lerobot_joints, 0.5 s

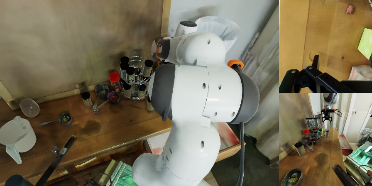R joints 0 4 18 -124 0 127 51, 510 171 139, -2 2 -100, 53 85 0, 87. Camera -186 25 898, 56 28 -78, 46 -89 2
{"j1.pos": 0.3, "j2.pos": 4.0, "j3.pos": 18.0, "j4.pos": -124.5, "j5.pos": -0.5, "j6.pos": 126.6, "j7.pos": 51.4, "grip.pos": 100}

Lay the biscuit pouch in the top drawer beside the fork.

{"j1.pos": 4.6, "j2.pos": 13.8, "j3.pos": 19.5, "j4.pos": -108.6, "j5.pos": -3.6, "j6.pos": 119.5, "j7.pos": 60.8, "grip.pos": 100}
